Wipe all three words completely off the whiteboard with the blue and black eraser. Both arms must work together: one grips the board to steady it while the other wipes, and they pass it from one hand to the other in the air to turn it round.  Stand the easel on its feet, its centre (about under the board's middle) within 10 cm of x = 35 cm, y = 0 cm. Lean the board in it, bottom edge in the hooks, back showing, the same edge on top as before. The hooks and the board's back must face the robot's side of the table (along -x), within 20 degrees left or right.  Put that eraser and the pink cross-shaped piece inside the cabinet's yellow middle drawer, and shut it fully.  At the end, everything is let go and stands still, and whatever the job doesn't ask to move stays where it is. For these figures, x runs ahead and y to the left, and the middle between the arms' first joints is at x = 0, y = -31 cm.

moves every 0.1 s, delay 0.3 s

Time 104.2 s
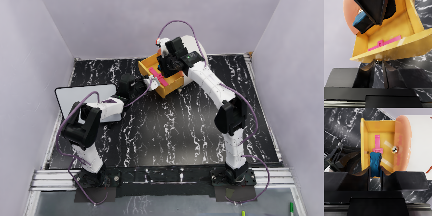C559 R498688416459572556581500559024 L480705415563528573546562436023

R501543501494498494490
R501536500496498495490
R501535499496498495490
R502534499495498495514
R502531499496498495514
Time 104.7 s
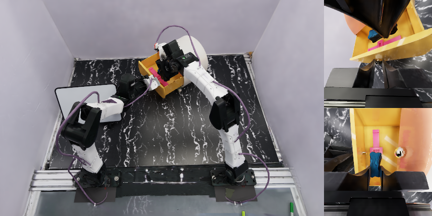C559 R497696419461575553581501558024 L480705415563528573546562436023

R501529499496498495513
R501529499496498495500
R502527499496498495500
R502523499496499496500
R501514499498499498500
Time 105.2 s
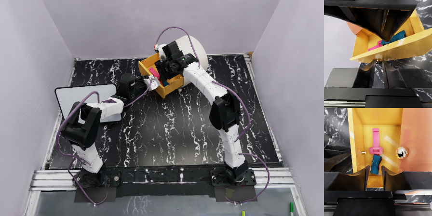C559 R497698419462576552581500559036 L480705415563528573546562436023

R500488496502500501500
R501467493506500504500
R500464494507500505500
R500449492509500507500
R499434491512500509500
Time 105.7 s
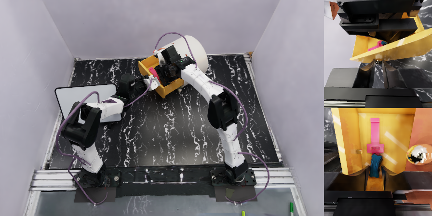C559 R498706418464580548580499560036 L480705415563528573546562436023

R498433491512500509500
R498430488512500509500
R498431487512500510500
R498439487511500509500
R502439483511501509500
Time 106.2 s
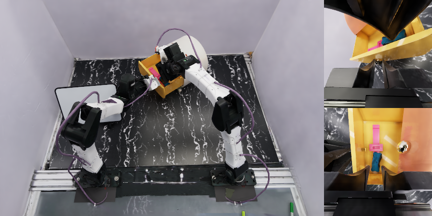C559 R499694416460574554580499560036 L480705415563528573546562436023

R505439477510501509500
R506444476509501508500
R512452470508501507515
R518462464506501506515
R524472458503501505510
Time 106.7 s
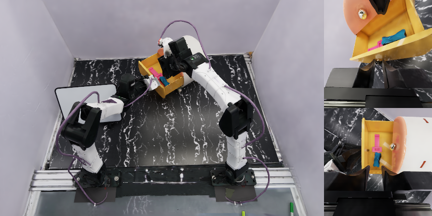C559 R501678412456566561580498560036 L480705415563528573546562436023

R525471458504501505512 L507500505
R524471459504501505511 L514499510
R524473459504501505508 L521499516
R516477471503501504500 L517500512
R518481471503501504508 L521500515
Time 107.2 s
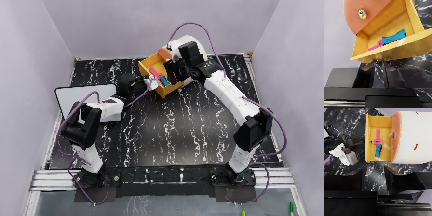C559 R510673398455564562580498560062 L481705416563528572546562436023

R521484469501501503508 L526500518
R519490471500501502506 L524500517
R513486480501501503500 L527500519
R506487489501500503500 L524500517
R504494493 L524499516
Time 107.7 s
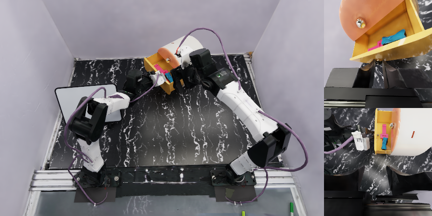C559 R517669387454562563580497560069 L490705423563528572545562436023

R503496495 L522500515
R503496494 L518500512
R502496494 L514500510
R502496495 L512500508
R502495496 L510500507
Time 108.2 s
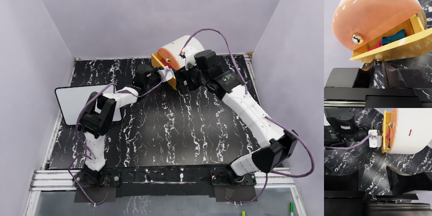C559 R518667385453561564580498560070 L498705430563528572545562436023

R502495497 L510500507
R501495498 L509500506
R500497499 L507500505
L506500504
L506500504
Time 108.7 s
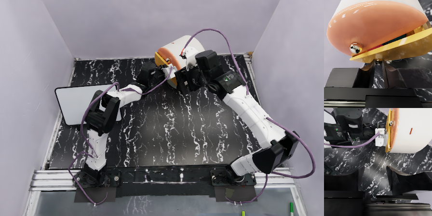C559 R519666384453561564580498561070 L502705432563528572545562436023

L506500504
L505500504
L505500504
L504500503
L503500502
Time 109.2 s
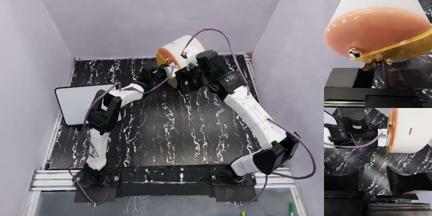C559 R519666384453560564580499560070 L504705433563528572545562436023

L502500501
L502500501
L502500501
hold
hold
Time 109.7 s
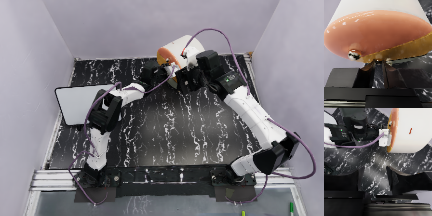C559 R519666384453560564580499560070 L504705434563529572545562436023

hold
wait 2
L500500500500500500522
L500500500500500500522
L500500500500501500521
L501507497498502500500
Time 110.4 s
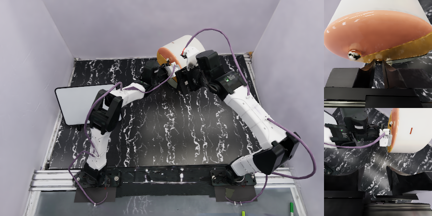C559 R519666384453560564580499560070 L504704434562528573546563437032

L501508496498502501500
L501508496497502501500
L501508496498502501500
L491508489498502501500
L480508481498502501500
L469503473497502501507
L462496467496501502507
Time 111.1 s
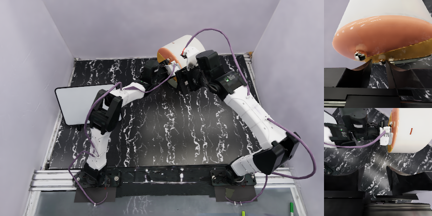C559 R519666384453560564580499560070 L504703435562526574547563439044

L460488473497500502505
L457481472497499502512
L457483469495499503512
L458492467493500505516
L460497468492500506509
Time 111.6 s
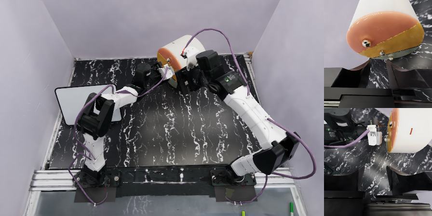C559 R519666384453561564580499560070 L494693426565520574548564440058

L471513476490500507506
L481530482487500508500
L488541487486499508500
L490546488485499508500
L489543490486499508500
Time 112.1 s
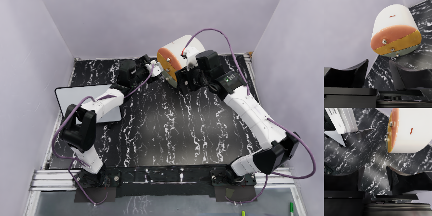C559 R519666384453561564580499560070 L485679420565514574550566444070

L489541490487499508500
L490537491488499507500
L492527493491499505500
L495516495494499503500
L497507497497499502500
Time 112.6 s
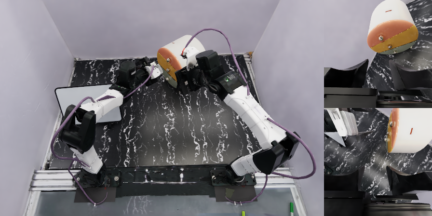C559 R519666384453561564580499560070 L484688418565523573547563438070

L498502499
hold
L499497501
L499496501
L499496501
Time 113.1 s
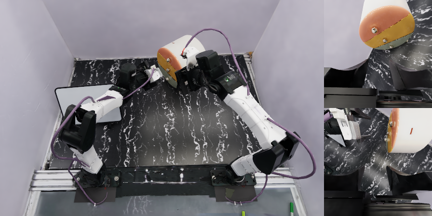C559 R519666384453561564580499560070 L483691417564529571545561435070

L500496501
L500496501
L500497501
L501497500
L501498500
L501498500
L501498500
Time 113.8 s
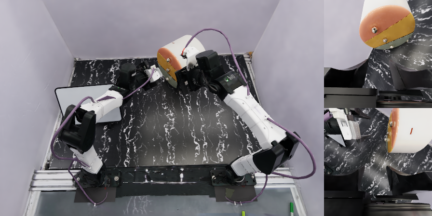C559 R519666384453561564580499560070 L483691417563528572545562436070

hold
hold
hold
hold
hold
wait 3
